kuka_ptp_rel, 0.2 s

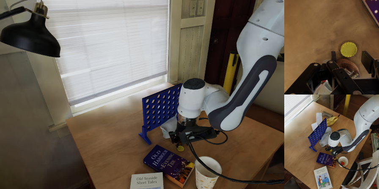R joints -13 27 8 -130 -35 161 80, 542 -38 35, 9 -13 -99, 79 61 -1, 49. Camera 444 526 605, 41 -78 -47, -90 -43 -6

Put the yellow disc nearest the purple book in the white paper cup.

PTP_REL {A1 -0.05, A2 -0.04, A3 0.08, A4 0.00, A5 0.13, A6 -0.07, A7 -0.11}
GRIP(48.9)
